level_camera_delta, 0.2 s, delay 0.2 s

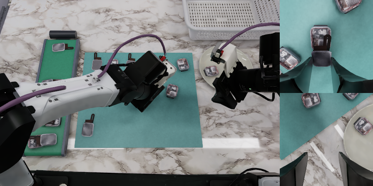R 238 592 267, -52 78 35, 57 1 82, 58. L 16 664 267, 33 88 33, 69 1 -72, 34. Camera 704, 1 92 40, 100 -1 0

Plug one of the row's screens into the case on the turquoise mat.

R500500500500500500501 L499502500500500500489
